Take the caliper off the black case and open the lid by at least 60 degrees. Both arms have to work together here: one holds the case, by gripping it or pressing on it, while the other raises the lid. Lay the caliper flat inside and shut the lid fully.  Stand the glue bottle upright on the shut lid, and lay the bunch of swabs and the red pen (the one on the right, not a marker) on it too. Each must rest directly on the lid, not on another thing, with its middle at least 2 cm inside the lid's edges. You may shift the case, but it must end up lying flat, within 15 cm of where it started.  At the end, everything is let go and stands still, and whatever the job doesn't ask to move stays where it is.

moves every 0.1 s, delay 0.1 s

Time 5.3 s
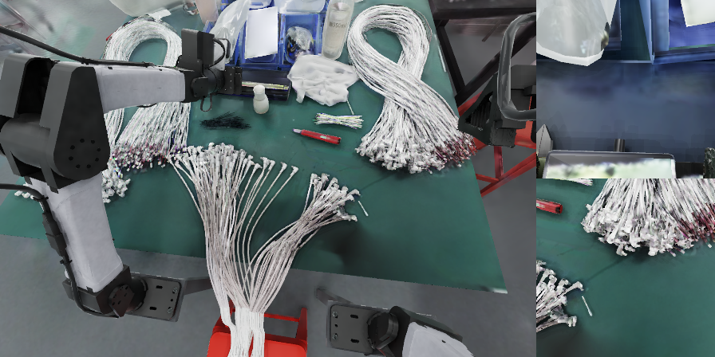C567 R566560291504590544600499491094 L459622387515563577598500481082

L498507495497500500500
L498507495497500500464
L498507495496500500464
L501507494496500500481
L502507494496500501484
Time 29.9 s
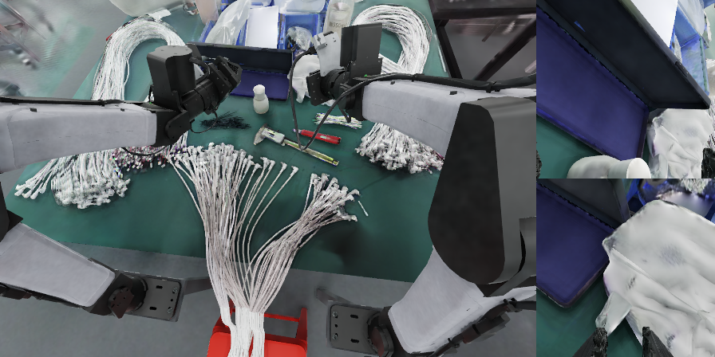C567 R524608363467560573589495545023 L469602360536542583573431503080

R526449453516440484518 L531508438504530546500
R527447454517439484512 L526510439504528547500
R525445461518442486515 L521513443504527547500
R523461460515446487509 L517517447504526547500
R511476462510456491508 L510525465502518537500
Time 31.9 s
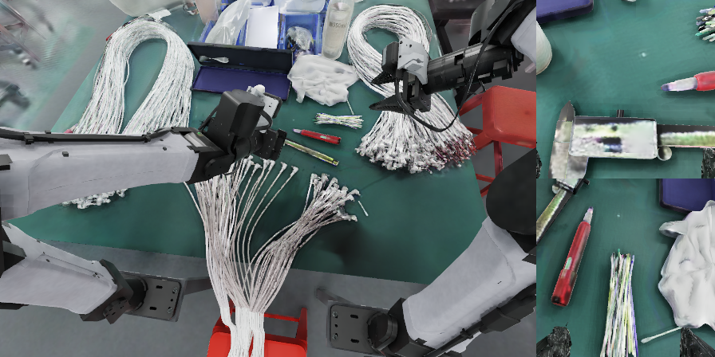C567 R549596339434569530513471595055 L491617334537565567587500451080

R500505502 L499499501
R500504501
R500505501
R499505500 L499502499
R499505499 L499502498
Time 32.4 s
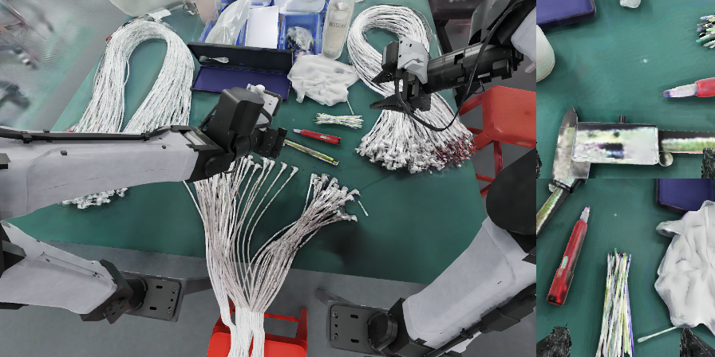C567 R549596340434569531513470595055 L491616335537564567588500452080

R500505499 L499502498
R500505499 L500502498
R500505498
R500505498
R500504498
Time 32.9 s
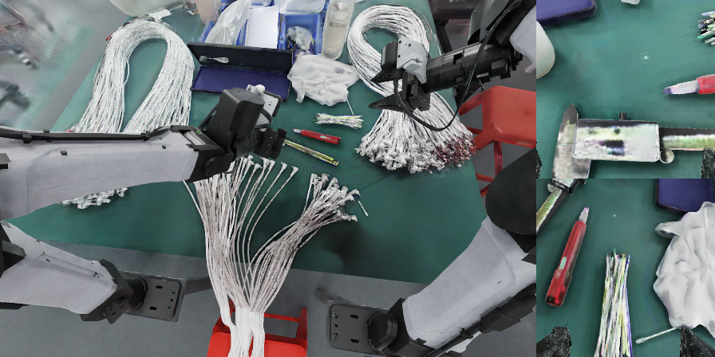C567 R549596340434569531513470594055 L491616334537565567588500452080

R501503499
R501502500
R501502500
R501502500
R501502500
R501502500 L502505504
R501502500 L504510509
L506518515
L508521520
L508518518502501497500
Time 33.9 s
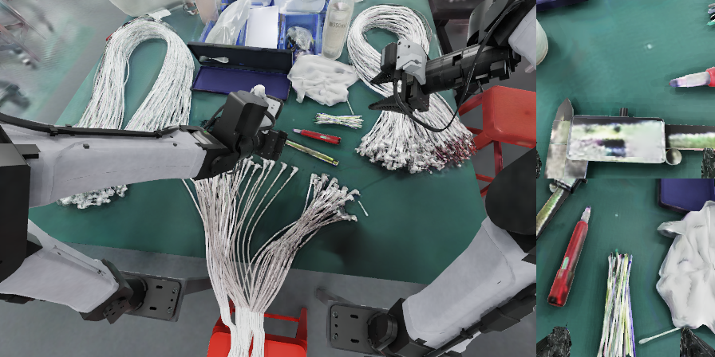C567 R548597340434569530513471595055 L491622336534568565588501452080

L508512514504501496500
L508508509504502495500
L508508508505502495500
L506507505503502496500
L503507502502501497500
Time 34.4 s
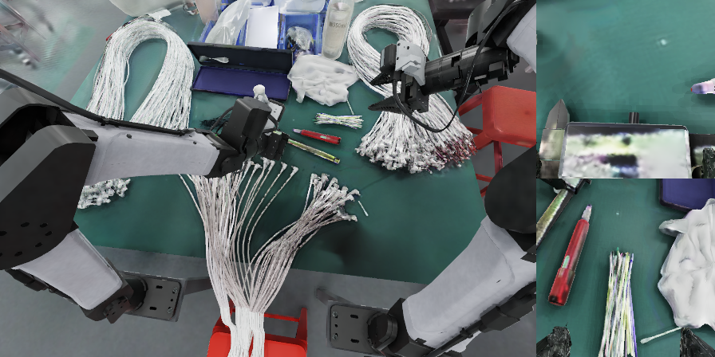C567 R549597340434569530513471595055 L493628340535566566588502453080

L500507499
L500507499
L499507498
L499507498
L499507497
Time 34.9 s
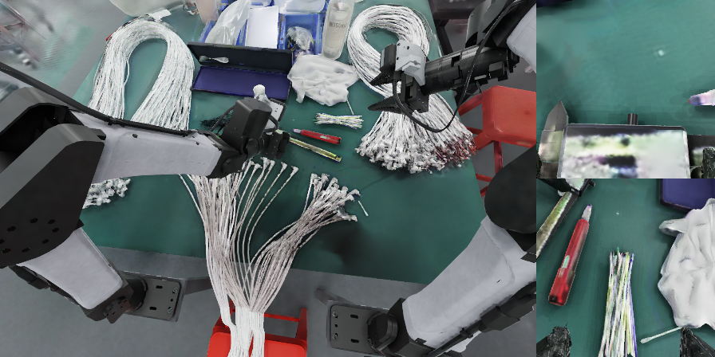C567 R549597340434569530513471595055 L494628341536564568588501452080

L498507497
L498507497
L498507496
L498508496497501501500
L498508496497501502500
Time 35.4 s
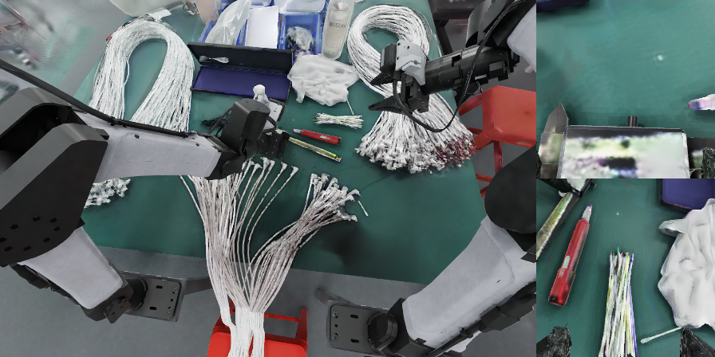C567 R549597340434569530513471595055 L494628341537563568588500452080

L498507496497501502500
L498507496497500502500
L498507496497500502500
L498507496497500502466
L498507496498500502466
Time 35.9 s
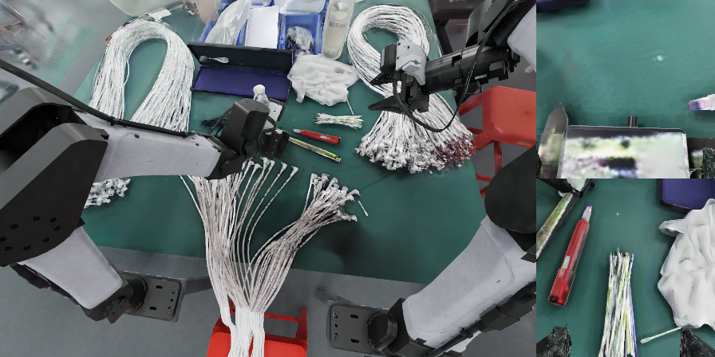C567 R549597340434569530513471595055 L494628341538563568588500452073

L499507495497500502481
L498507496498500502485
L498507496498500502485
L498507496498500502485
L499496496499500501490
L499485497500500500490
L500464498501500498490
L501442500504500496490
L503422503507499494490
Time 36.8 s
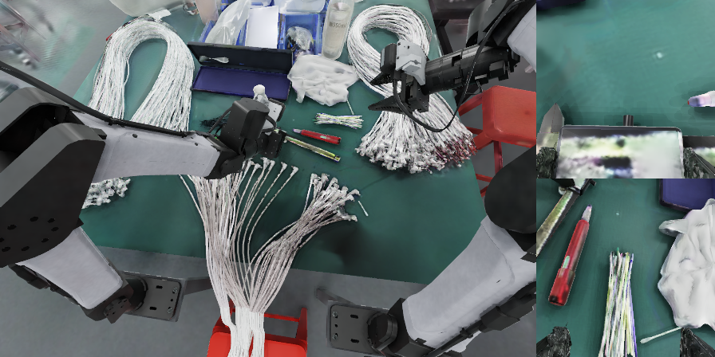C567 R549597340434569530513471595055 L493628340537565566587500451062

L507403509511499490490
L513383518517498486490
L517369523521498483490
L514366524522498482490
L509371522521498482490
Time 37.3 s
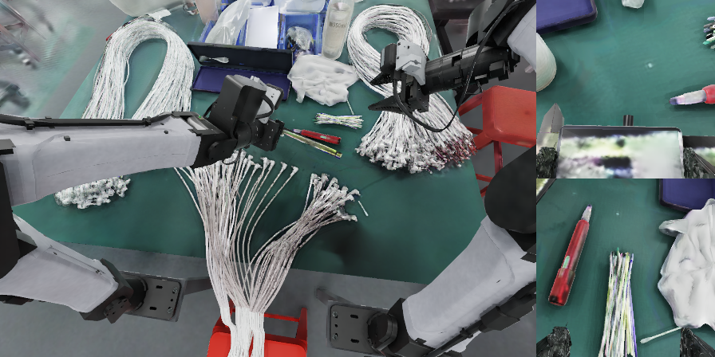C567 R549597340434569530513471595055 L492613338537567565587501450062

L488391530519494485490
L468408539517490488490
L449423548516486490490
L441430553516486492490
L441429554518487492490
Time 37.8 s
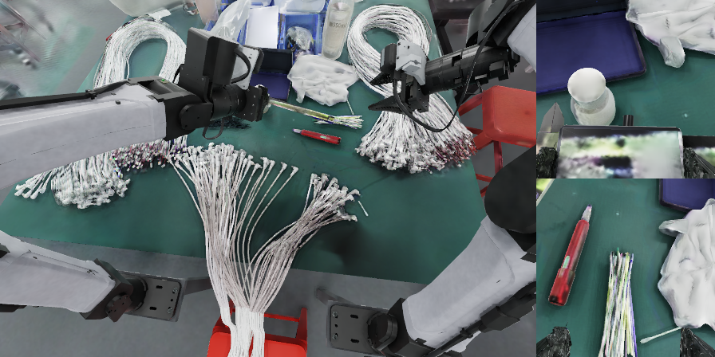C567 R549597340434569530513471595055 L480600348532564570591498459062

L444428556519488493490
L446431557520489494490
L447438558519490496490
L455451555517491498490
L463459551516492499490
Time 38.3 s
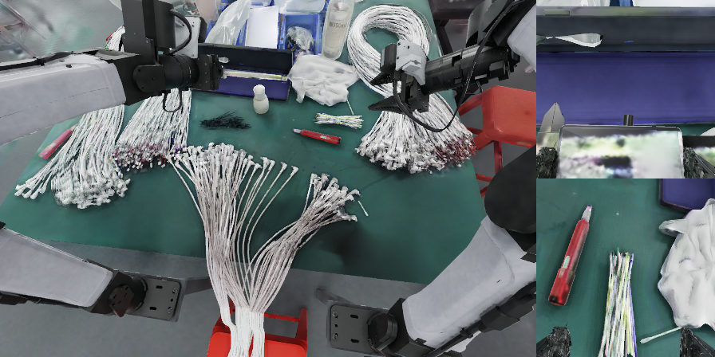C567 R549597340434569530513471595055 L453596366519562576597498478062

L482464543515496499490
L494464538515499498490
L504464535516501498490
L508465536516501498490
R492505505 L507466538517500498490
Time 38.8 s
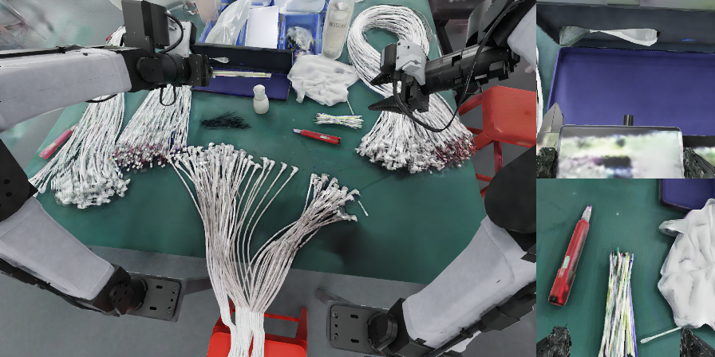C567 R549597340434569530513471595055 L445605374514567573598498483062

R485511510 L507466541518500498490
R476523519 L507465542519500498490
R469535526 L508463544520499498490
R475542525498501500500 L508461547521499497490
R485543522496502500500 L508460548521499497490
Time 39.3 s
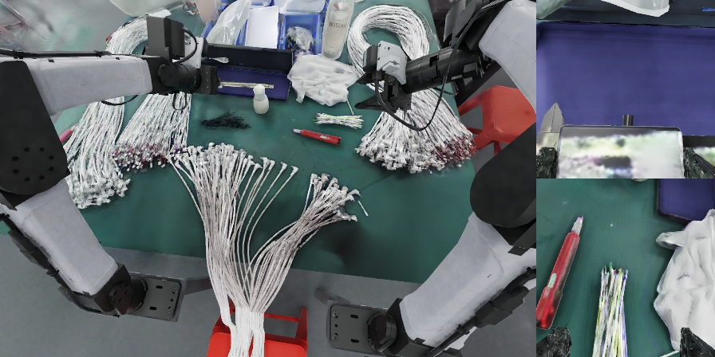C567 R541602344434569529512472595055 L446618379513571569598499482062

R495536518497502500500 L508460549521499497490
R500530516498502500500 L508462548520499497490
R500518514 L508463548520499497490
R499510513503501499500 L508464548520499498490
R498504510504500499500 L507458543520499497490
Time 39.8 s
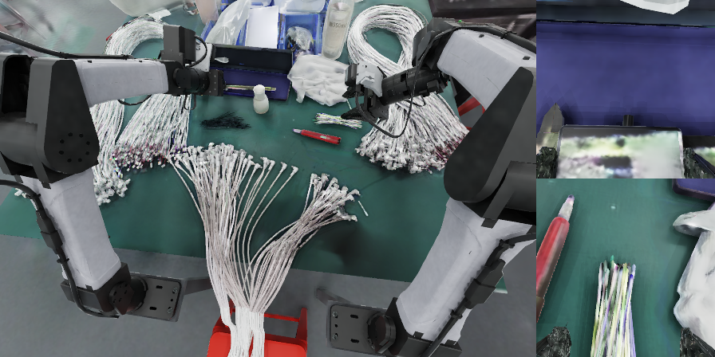C567 R539615348433570524514479597055 L447626386513572568598499482062

R498502509503500499500 L505457535519499497490
R497502508 L504457528517499498490
R497502507 L504457527517499498490
R497502505 L503457527517499498490
R497502505 L503457527517499498490
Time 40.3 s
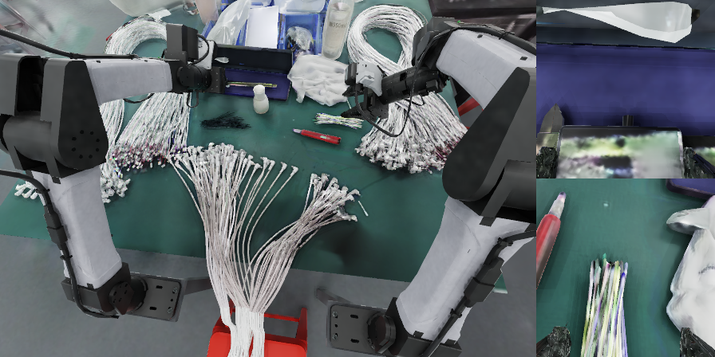C567 R539615350433570526514478597055 L448626389513571570598499482062

R497502504 L503457526516499498490
R499502503 L503459523515499498490
R500501502 L502465519513499498490
L501475512510500499490
L500482506506500499490
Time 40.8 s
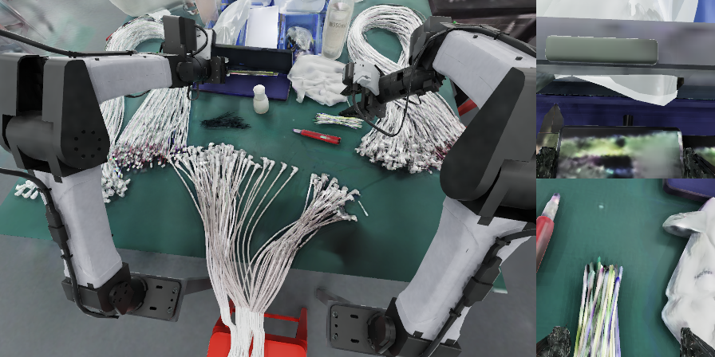C567 R539616351434570526513476596055 L449620394515563576598499482062

L500486504504500500490
L499489502
L499490501
L499491500
L499491500
L499491500
L499491500
L500491500
L500492500
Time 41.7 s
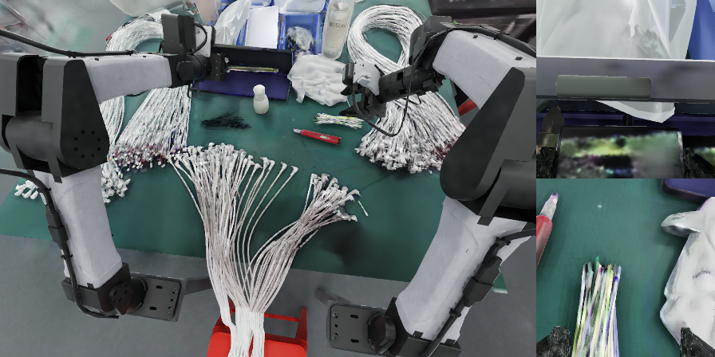C567 R539616351434570527513476596055 L449618396515561578598500482062

L500496500
hold
L499503499
L500503499
L500503499
R500511498497500500500 L499513498498500500490
R499522497494501501500 L499522497496500501490
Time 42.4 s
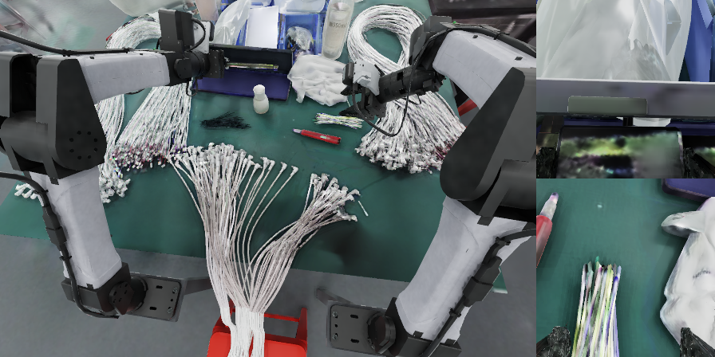C567 R539616351434570527513476596055 L449616396515560579598500482062

R499529496492501501494 L499528497495500501490
R499531495492501502494 L499534496494500501490
R499526495493501501500 L499539495493500501490
R499521496495500501500 L499544495492500501490
R499519496495500501500 L499549494491500502490
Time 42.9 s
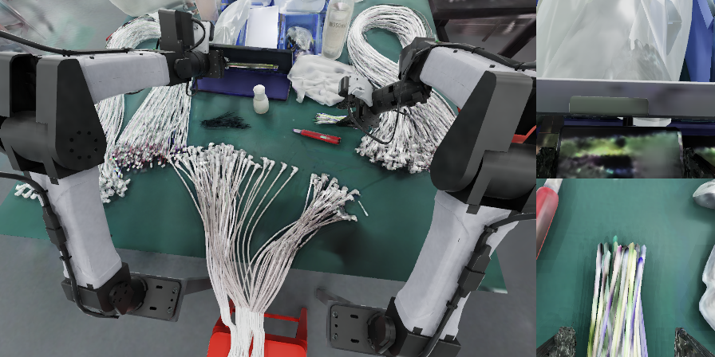C567 R538627349433571520515486598050 L449616396515560579598500482062

R499520496495500501500 L499554493490500502490
R499513497497500501500 L499553493491500502490
R499509498 L499549494491500502490
R499509498 L499543494492500501490
R499509498 L499541494493500501490
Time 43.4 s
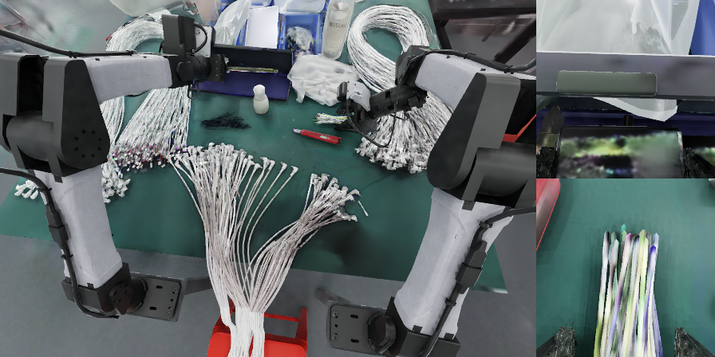C567 R538630349432571518515489598050 L449619396515561578598500482062

R499509498 L499541494493500501490
R499509498 L499541494493500501490
R499509498 L499538494493500501490
R500509498 L499529494494500501490
R500509498 L500515496497500500490
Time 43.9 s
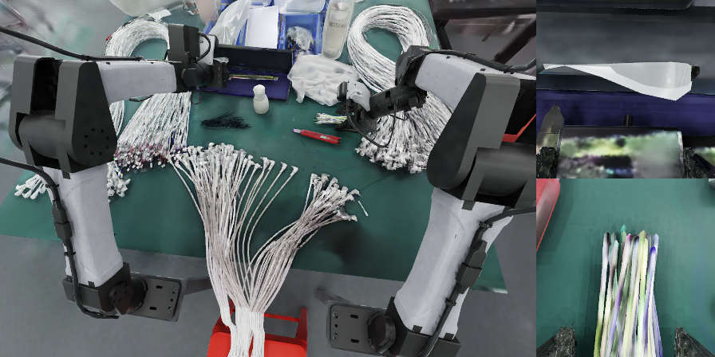C567 R538630349432571518515489598050 L449626395514564575598500482062

R500509498 L500508497
R500509498 L500508497
R500509498 L500508497
R500509498 L500508496
R501509498 L499508497
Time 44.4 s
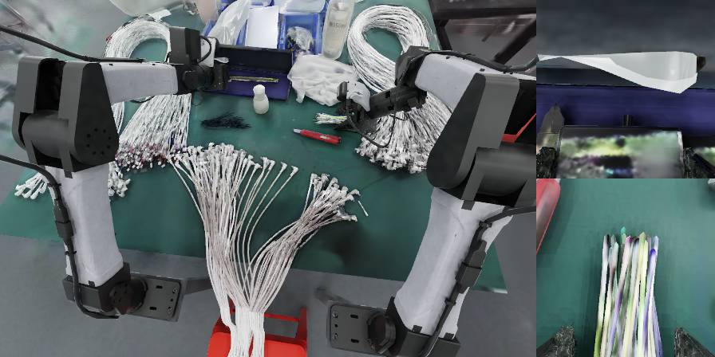C567 R538630349431570518515489598050 L449627395514564575598500482062

R501509498 L499508496
R501509498 L499508496497499501490
R501509498 L499508496497499501490
R501509498498500499460 L499507496497500501518
R501509498498500499460 L500507496497500500518
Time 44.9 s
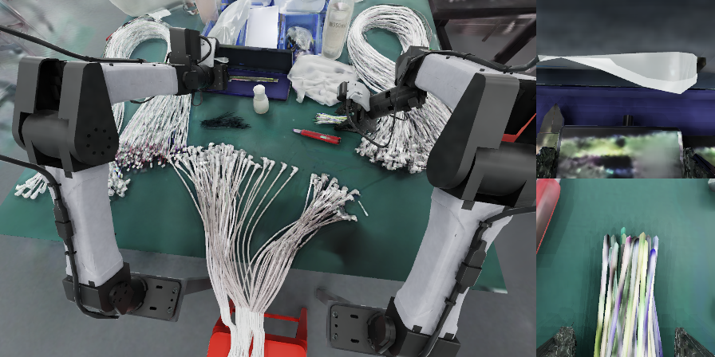C567 R538630349431570518515489598043 L449627395514564576598500482063

R501508498499500498465 L500507496497500500514
R501508498499499498465 L499507496497500500500
R501508498499499498465 L499507496497500500500
R501508498 L499507496497500500500
R501498499500500498490 L499498496498501500500
R502488501502500497490 L499489497499503500500
R502468504505500497490 L499472495501505500500
R502449506508500497490 L500454493503507499500
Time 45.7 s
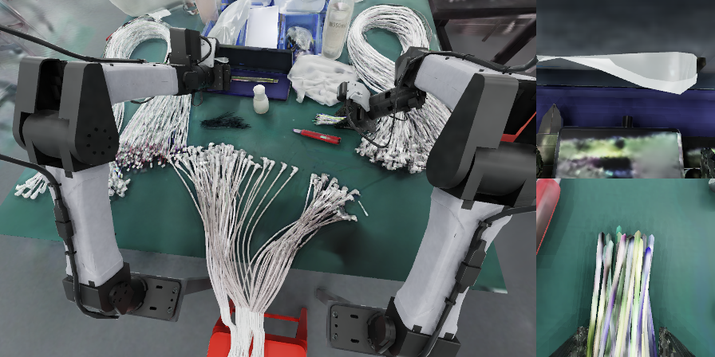C567 R538630349431570518516490598035 L449627395514564576598500482078

R502429509511500496490 L502432483505507499500
R502411512514500496490 L505411476509506499500
R498399513517500497490 L510388488514505498500
R495399510517499498490 L512372504518505498500
R482422505510504498490 L513384521518504497500
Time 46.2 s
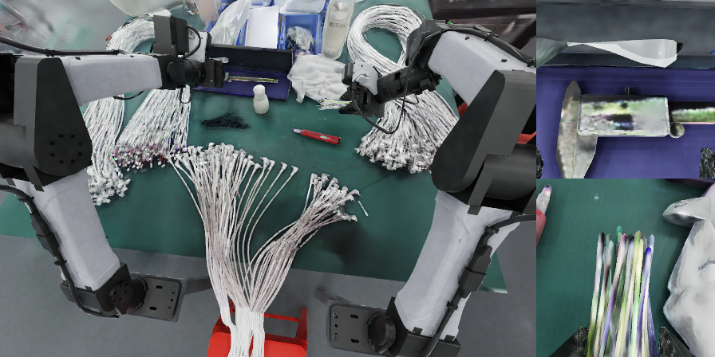C567 R539616353434571525515480597035 L447616389516566574598498480078

R470443502504509498490 L515400528517504498500
R467461500500510499490 L516428534515504498500
R472470502501510499490 L516457539512504499500
R488471506505508499490 L515490532506504500500
R499469506507507499490 L513507520502504501500
